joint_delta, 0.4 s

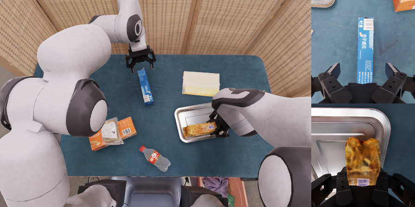R joints 5 12 -13 -150 40 145 -14, 370 -267 43, -12 34 -93, -96 -26 3, 43. L joints -6 42 -6 -81 -8 105 109, 627 96 129, -34 -14 -93, -33 94 -2, 85. Camera 163 -7 873, 36 3 -93, 8 -100 0

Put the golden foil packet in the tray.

R497504505506523501482499 L504510499511512486500501
